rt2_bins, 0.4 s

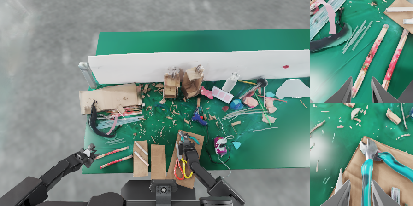R 382 -157 49, 66 14 -74, 18 -98 -2, 29. L 300 369 125, 46 -46 -76, -71 -71 0, 25. Camera 60 31 1271, 45 -1 -90, -1 -100 0

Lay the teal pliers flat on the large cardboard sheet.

0 129 79 163 129 123 129 180 128 128 128 128 128 128 188
